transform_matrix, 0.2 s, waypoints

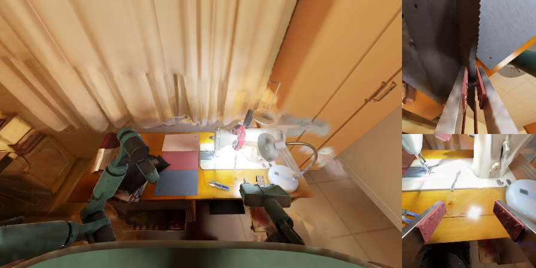R 425 -229 90, 77 -4 -63, -4 -100 1, 62. L 448 235 86, 3 3 -100, -72 -69 -4, 9. Base. Camera 161 -2 670, 69 1 -73, 1 -100 0
right matrix: 0.632 -0.037 0.774 0.425 -0.015 -0.999 -0.035 -0.229 0.775 0.010 -0.632 0.090; gripper: 0.062
left matrix: 0.695 -0.719 0.025 0.448 -0.719 -0.694 0.030 0.235 -0.005 -0.039 -0.999 0.086; gripper: 0.009
base: 0.000 0.000 0.000

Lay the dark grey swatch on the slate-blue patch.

right matrix: 0.581 -0.128 0.804 0.441 -0.072 -0.992 -0.106 -0.212 0.811 0.004 -0.585 0.075; gripper: 0.051
left matrix: 0.542 -0.839 0.047 0.443 -0.840 -0.541 0.030 0.205 0.001 -0.055 -0.998 0.087; gripper: 0.000
